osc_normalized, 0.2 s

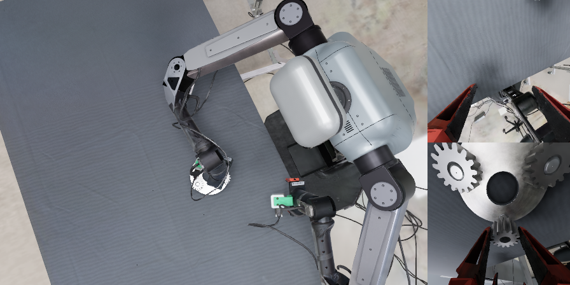R 316 5 54, -13 14 -98, -73 -68 0, 42. L 146 148 75, 7 -35 -93, -34 -89 31, 90. Camera 449 189 1406, -11 -22 -97, -91 42 1

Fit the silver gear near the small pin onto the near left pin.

[0.001, 0.003, -0.014, 0.000, 0.000, 0.000, 1.00, 0.000, 0.000, 0.000, 0.000, 0.000, 0.000, -0.99]
